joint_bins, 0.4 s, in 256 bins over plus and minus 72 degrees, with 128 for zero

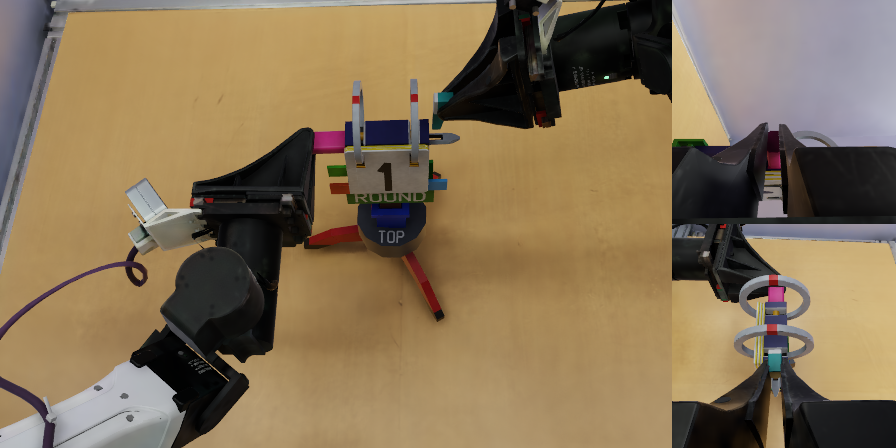R joints 18 108 109 -41 -68 -40, 379 -21 305, -3 97 -25, 100 4 3, 10. L joints -37 78 32 47 -37 -89, 373 117 245, 100 0 2, -2 1 100, 11. Camera 2 -2 854, 43 12 -90, 6 -99 -10

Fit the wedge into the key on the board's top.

128 128 128 128 128 128 0 128 128 128 128 128 128 0
